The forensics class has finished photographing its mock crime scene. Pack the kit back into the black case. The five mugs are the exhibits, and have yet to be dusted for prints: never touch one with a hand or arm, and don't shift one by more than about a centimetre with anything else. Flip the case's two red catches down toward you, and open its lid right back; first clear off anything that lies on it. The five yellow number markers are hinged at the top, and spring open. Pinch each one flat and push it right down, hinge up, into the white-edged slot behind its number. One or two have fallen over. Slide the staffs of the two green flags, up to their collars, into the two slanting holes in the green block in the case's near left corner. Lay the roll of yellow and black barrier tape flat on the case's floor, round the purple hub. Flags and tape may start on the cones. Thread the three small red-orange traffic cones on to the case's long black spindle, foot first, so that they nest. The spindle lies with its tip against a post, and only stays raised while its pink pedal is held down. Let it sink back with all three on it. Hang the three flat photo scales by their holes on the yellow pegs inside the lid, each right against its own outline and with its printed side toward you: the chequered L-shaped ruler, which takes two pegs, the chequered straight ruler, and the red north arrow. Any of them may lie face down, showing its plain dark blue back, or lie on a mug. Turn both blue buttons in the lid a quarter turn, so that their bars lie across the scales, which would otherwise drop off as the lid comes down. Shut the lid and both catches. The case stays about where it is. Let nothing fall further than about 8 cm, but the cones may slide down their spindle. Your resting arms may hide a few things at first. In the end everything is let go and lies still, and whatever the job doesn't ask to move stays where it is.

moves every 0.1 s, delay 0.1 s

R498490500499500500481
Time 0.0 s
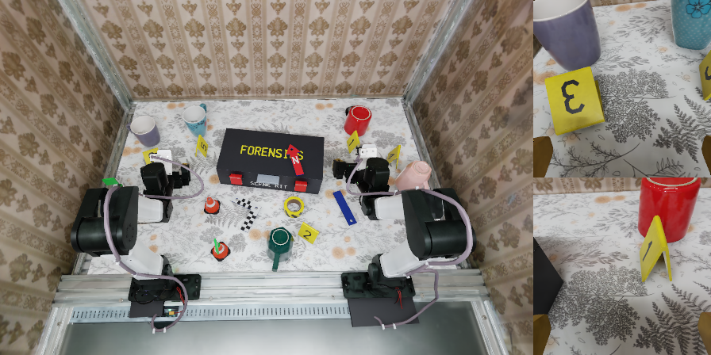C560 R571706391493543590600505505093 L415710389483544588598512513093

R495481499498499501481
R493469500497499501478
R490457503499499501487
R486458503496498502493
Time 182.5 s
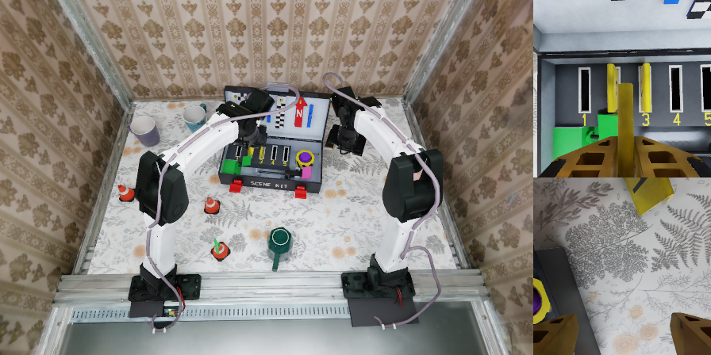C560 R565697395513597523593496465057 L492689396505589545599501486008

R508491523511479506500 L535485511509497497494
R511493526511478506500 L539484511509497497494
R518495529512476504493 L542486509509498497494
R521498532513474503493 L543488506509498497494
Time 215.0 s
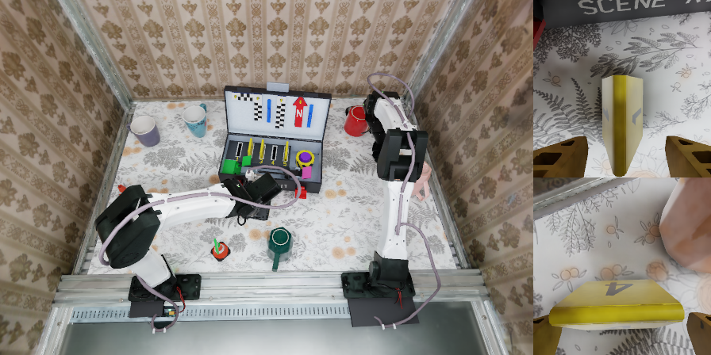C560 R611719401554581477461500408079 L489712350508592539598500480047

R501506503502499502500 L498510504
R500503504503499501500 L498508503
R499503504502499501500 L497508503
R499503504502499501500 L498507502
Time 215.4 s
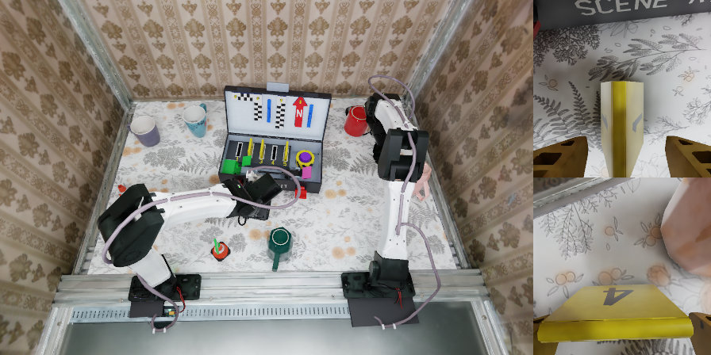C560 R612719400554581477461499408079 L489714351508592540598500480047

R499503504502499501500 L500504501
R499503503 L502502500
R498502502
R498501500
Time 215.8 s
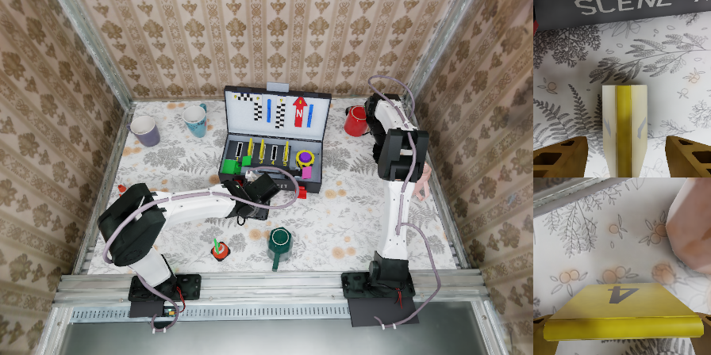C560 R612720401554581478461501408079 L489715351509591540598500479047

hold
hold
R499498500
R499497501
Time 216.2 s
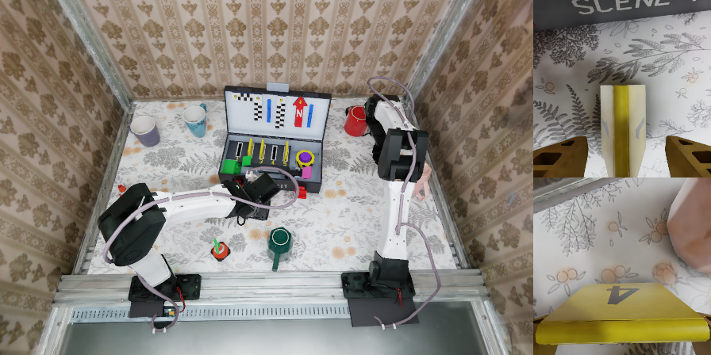C560 R612721401554582478462500408079 L489715351509592539598499479047

R499497501
R499497500
R499497501
R500497501501500500468 L499500499500500501460
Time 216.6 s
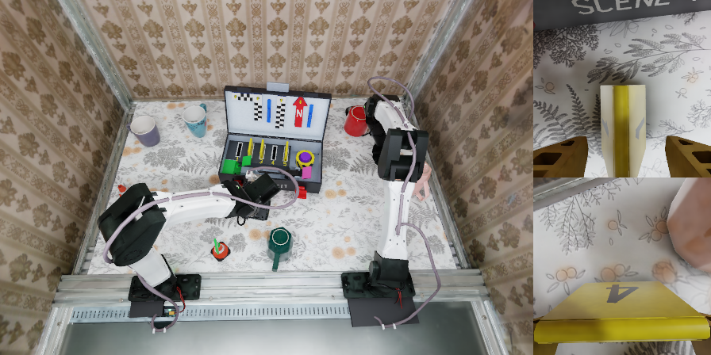C560 R612721401553582478462500408079 L489715351509592539598499479047

R500497501501500500468 L499500499500500500460
R500497500501500500483 L499500499500500500473
R500497500501500500492 L499500499499500501493
R500497500501500500492 L499500499499500501493
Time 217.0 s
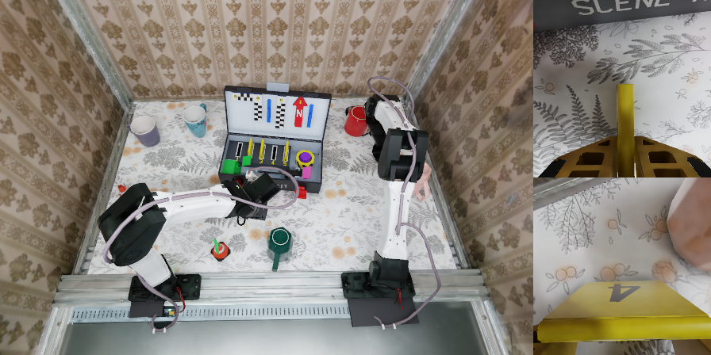C560 R612721401553582478462500408055 L489715351509591539598499479008

R500497500501500500492 L499500499499500501493
R500497501
R500497501
R500497501
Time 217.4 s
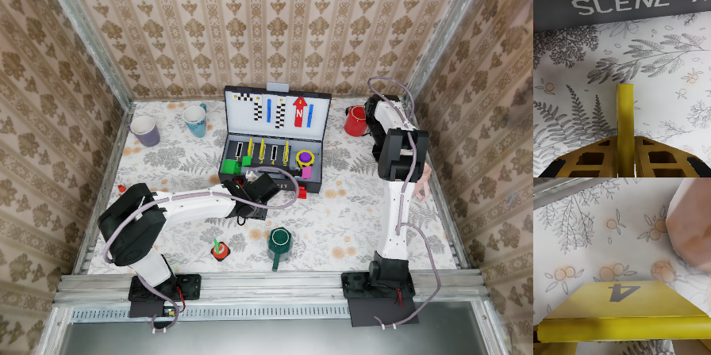C560 R612721401553582478461500408055 L489715351509591539598499479008

R501498501
hold
hold
hold
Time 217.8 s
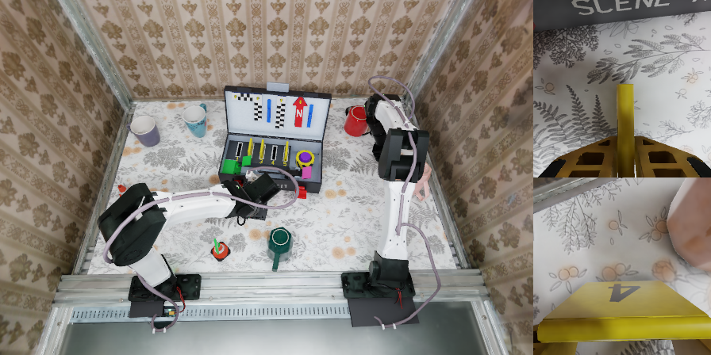C560 R612720401553582479462501408055 L489715351509591539598499479008

hold
hold
hold
hold
hold
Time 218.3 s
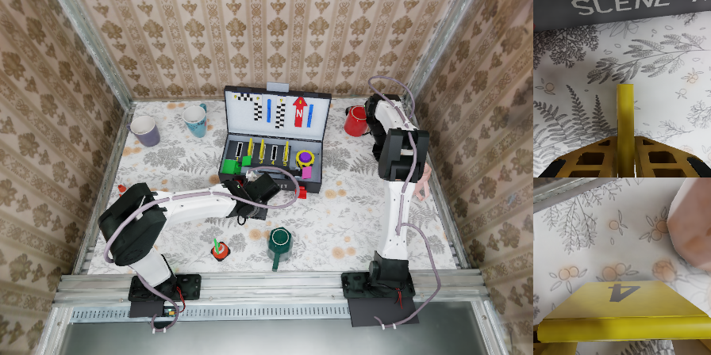C560 R612720401553582479462501408055 L489715351509592539598500479008

R500490499 L500488500
R500479499 L500477500
R499468499 L500461502
R499457498500499500490 L501447506503499497494
R494459494499497500490 L500441512504499496494
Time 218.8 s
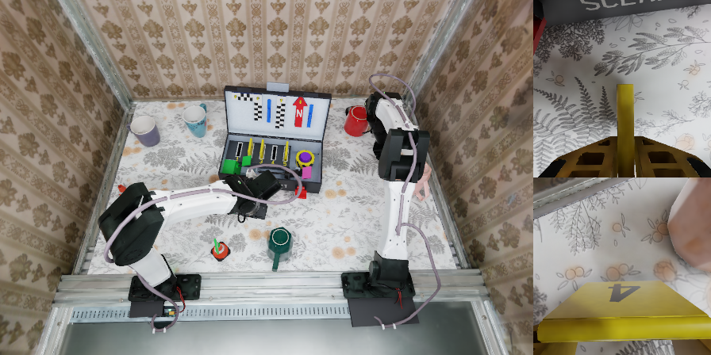C560 R612716403553583481462503408055 L488709351505593535598503479008

R489466488497496500490 L497438515504499496494
R487475486496495500490 L494442516504500496494
R478483482495492500490 L492446517503500497494
R469487478494489500490 L491447517503501498494
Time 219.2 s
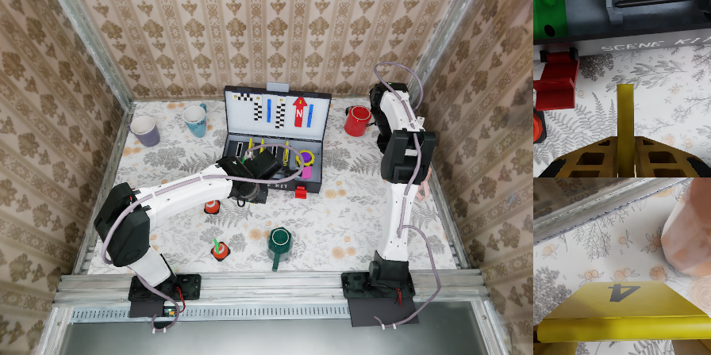C560 R610706400553583484464505407055 L488695356506593536598501481008

R468489482495488500490 L493451515503501498494
R465491487499487499490 L493459520503501498494
R464495488501486499490 L491469523
R470499489501488499490 L493478522
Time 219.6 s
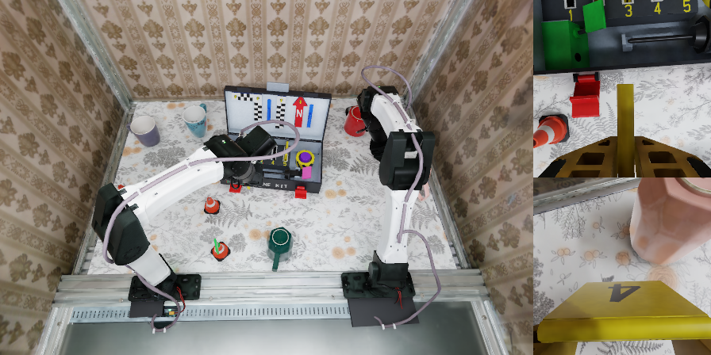C560 R600703392555582486477499403055 L485682363507593537599500483008

R468505492502487499490 L493487528502501500494
R468511493503487499490 L493491533
R471513493502488499490 L494491534503501499494
R475513497503490499490 L494495538504501498494
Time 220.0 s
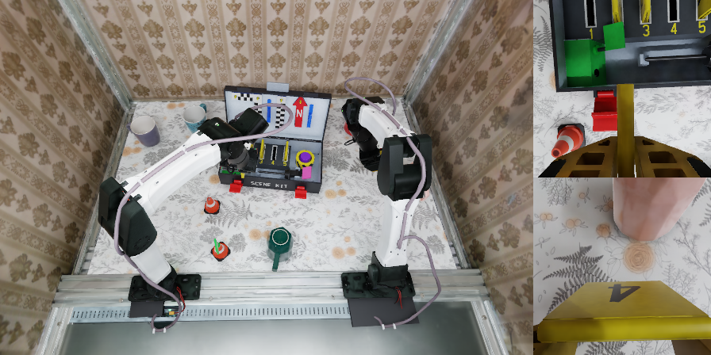C560 R589706386556582492490497401055 L480680372504593536599501486008

R480513501504492499490 L496498539504501498494
R483514500503493499490 L495502544504501497494
R487510501503494499490 L499499536505502497494
R491512504503496499490 L500499538507502496494
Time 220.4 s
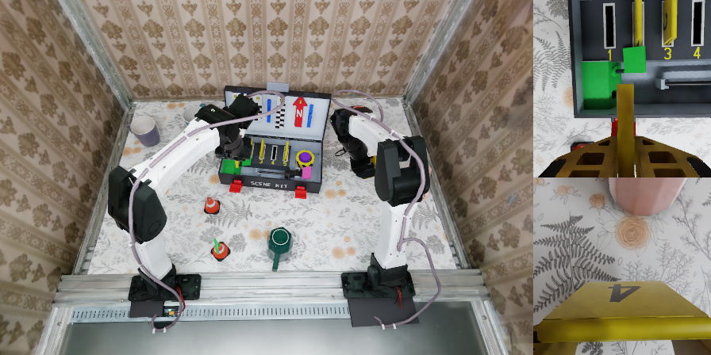C560 R584711384556583497497498400055 L475684382501595532599503488008

R494515505503497499490 L503498542508502496494
R495517504502498499490 L503497547509501495494
R496520504 L502504550510501495494
R496522504 L502508547509501496494
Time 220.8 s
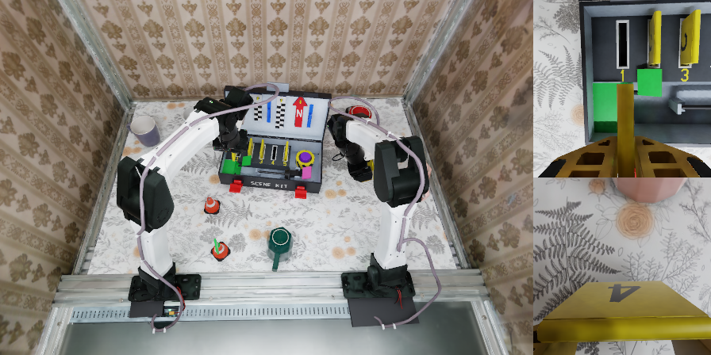C560 R583714385556583499498500400055 L473688391501595532599503489008

R496521504 L506513542510502496494
R496520503 L510514538510502495494
R497519502499498498490 L512512532510502495494
R497518500498498498490 L511506524509502496494
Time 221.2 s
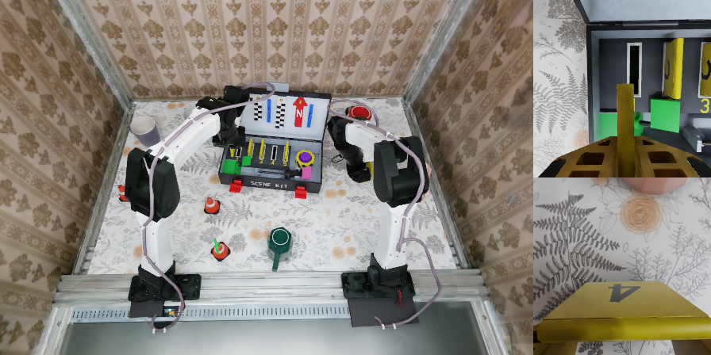C560 R583716386555583502498504400055 L472694399501594533599502489008

R497517499497498498490 L509508520508502497494
R497514500497498498490 L508509518507502497494
R497513500497498498490 L507511517507501497494
R497513500496498498490 L506512517506501497494
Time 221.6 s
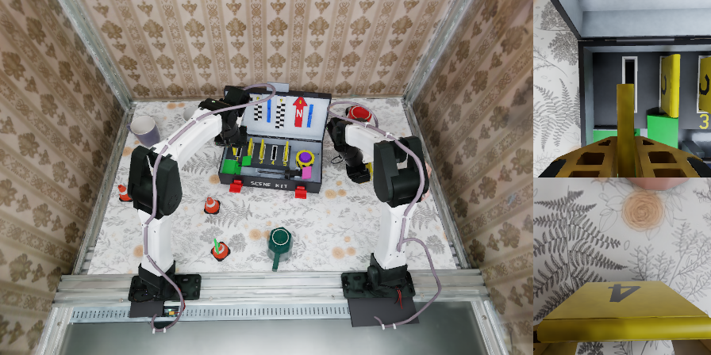C560 R583717386555583503499504400055 L473697401502594535599502489008

R497513499496499498490 L506511516506501497494
R498512499497499498490 L506508516506501497494
R500507500 L506507515506501498494
R501501502 L506507514506501498494
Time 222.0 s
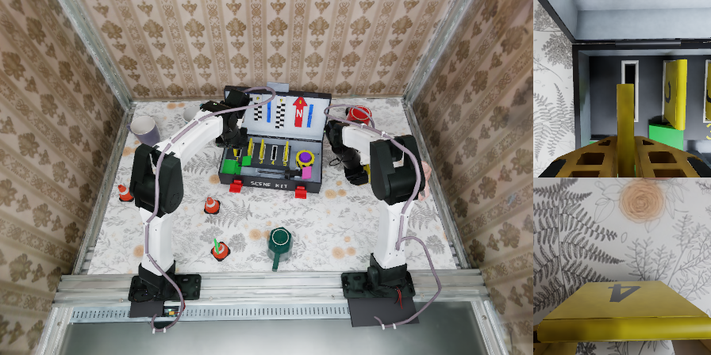C560 R582720385556583500500501400055 L473700402503594535599501489008

R502499501 L506507514506501498494
L505505513506501498494
L505503512506501498494
L505501511506501498494
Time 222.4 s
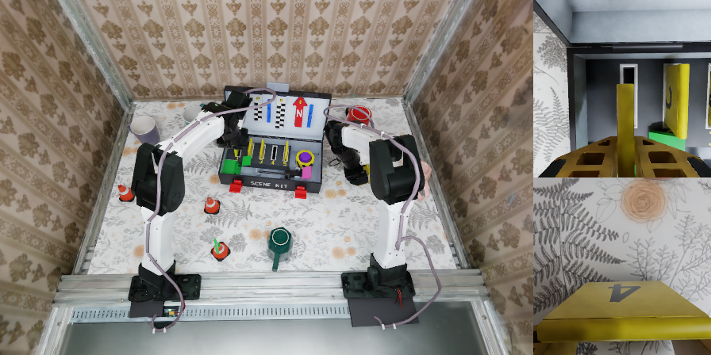C560 R582720385556583501500501400055 L473702403503594535599501489008

L505501510506501498494
L504501510506501498494
L505501510506501498494
L505498510505501498494
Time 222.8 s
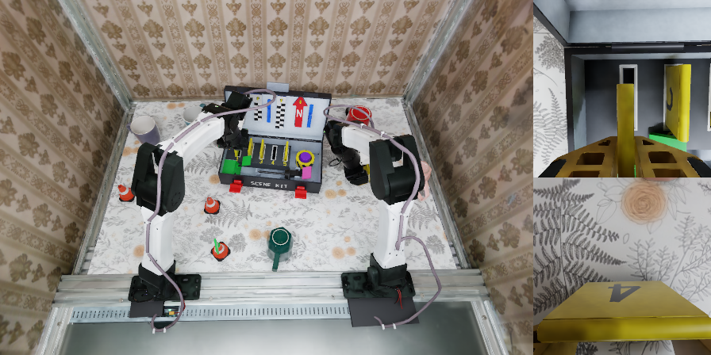C560 R582720385557582501500501400055 L473703403503594535599501488008

L505495510505501498494
L504495507504500498494
L502497505503500499494
L501498502
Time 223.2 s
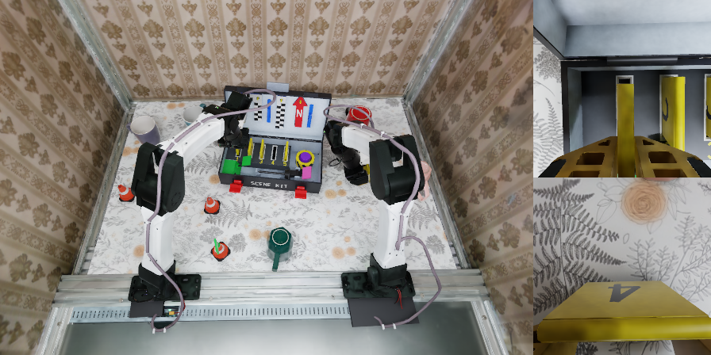C560 R582720385557582501500501400055 L475703406505592539599500488008

hold
hold
L499500498
hold
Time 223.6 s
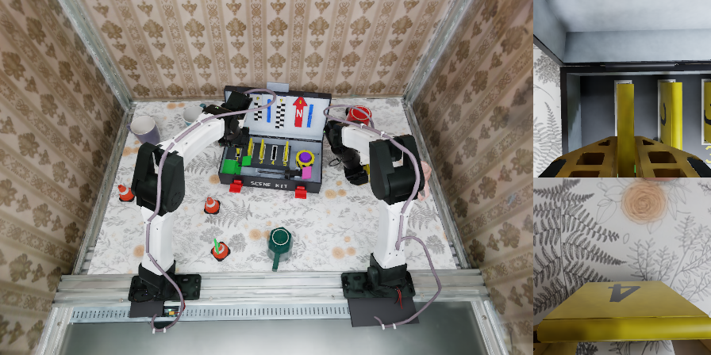C560 R582720385557582501500501400055 L475703406505592540599500488008

hold
L500498500
L500497500
L500498500
L500497500
R500500500500500500525 L499499500
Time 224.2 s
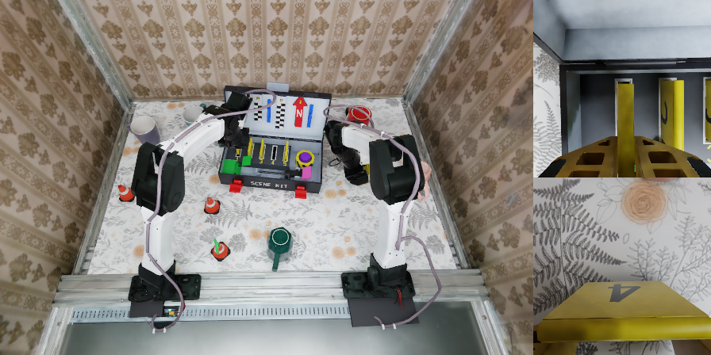C560 R582720385557582501500501400055 L475703406505592539599500488008

R499500500500500500525 L499501500
R499500500500500500517 L498502500
L498503500
L499502501
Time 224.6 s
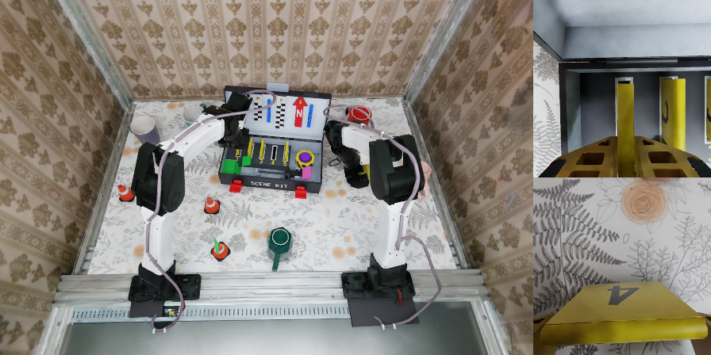C560 R582720385557582501500501400079 L474704405505592539599500488008

L499500502
L499499503
L499499502
L499499502
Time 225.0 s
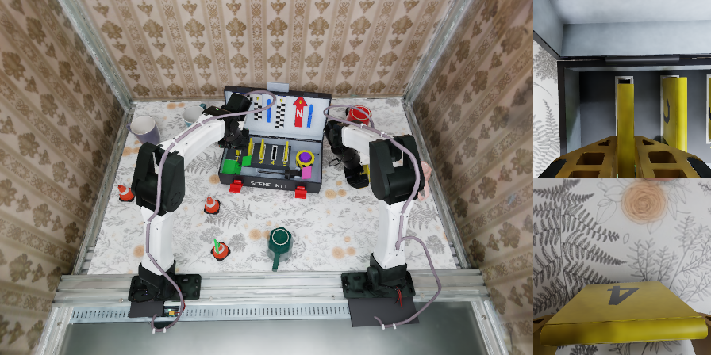C560 R582720385557582501500501400079 L474704405505592539599500488008

hold
hold
hold
hold
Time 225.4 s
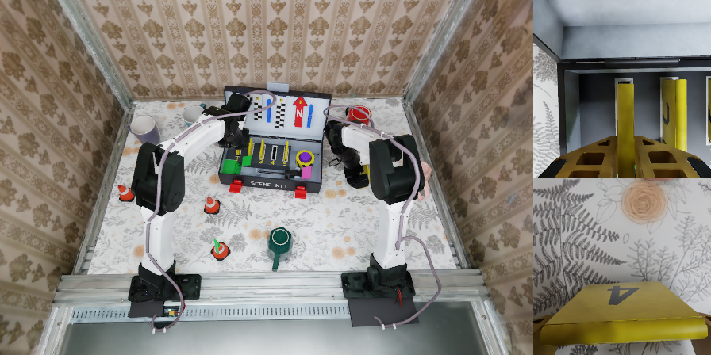C560 R582720385557582501500501400079 L474704406505592539599500488008

hold
hold
hold
L500501500
L500502500
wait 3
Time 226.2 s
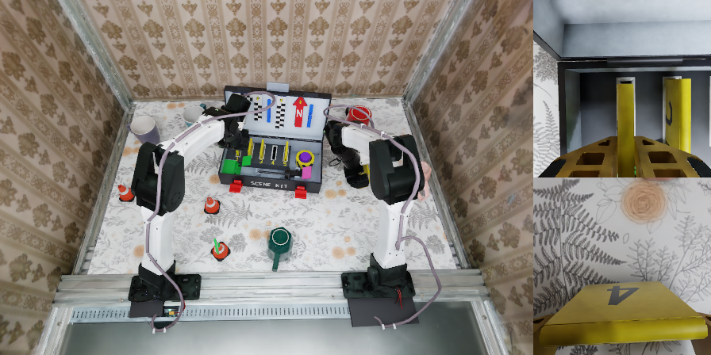C560 R582720385557582501500501400079 L474705406505592539599500488008

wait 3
L500501500
L500503500
L500503500
hold
hold
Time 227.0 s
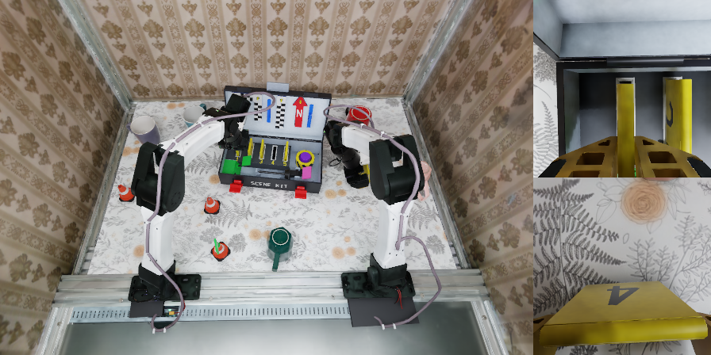C560 R582720385557582501500501400079 L474705406505592539599500488008

hold
L500503500
L500505500
L500509500
L500511500
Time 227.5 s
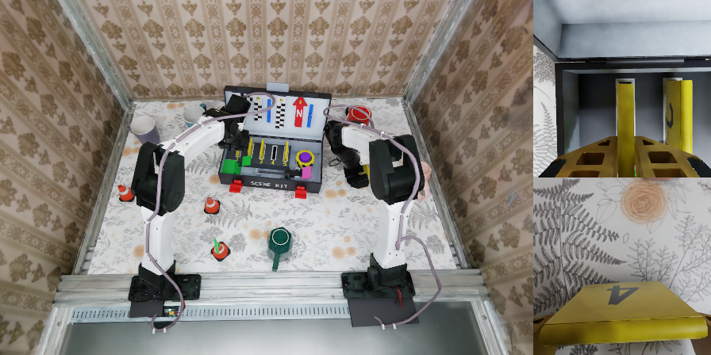C560 R582720385557582501500501400079 L474706406505592540599500488008

L500514500
L500516500
L500514500
L500514500
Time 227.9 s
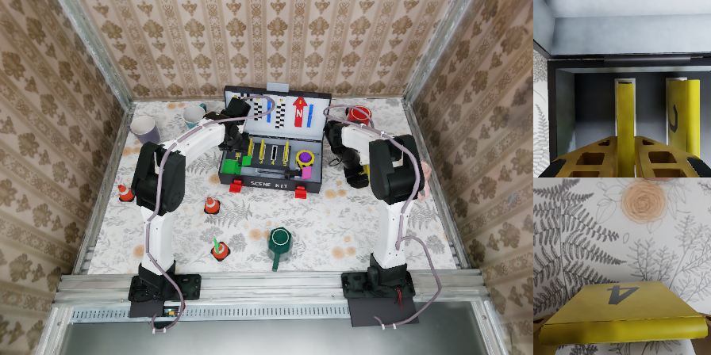C560 R582720385557582501500501400079 L474709406505591541599500488008

L500515500
L500517500
L500515500
L500516500
